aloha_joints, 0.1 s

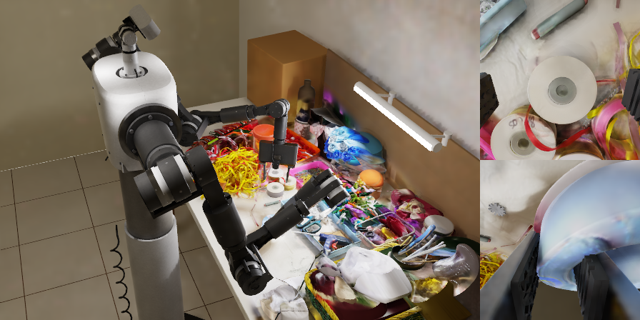R joints -73 88 92 -102 37 131 78, 397 -200 141, -26 44 -86, -86 -51 0, 20. L joints -119 -109 121 -72 -18 105 83, 521 93 80, -17 -26 -95, -83 56 0, 80. Camera -253 -1453 1342, 31 77 -56, 93 -37 0
[-2.074, -1.908, 2.104, -1.259, -0.320, 1.833, 1.457, 1.00, -1.281, 1.529, 1.602, -1.784, 0.648, 2.281, 1.370, 0.24]

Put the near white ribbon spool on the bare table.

[-2.083, -1.893, 2.128, -1.257, -0.352, 1.827, 1.454, 1.00, -1.281, 1.529, 1.602, -1.784, 0.648, 2.281, 1.370, 0.07]
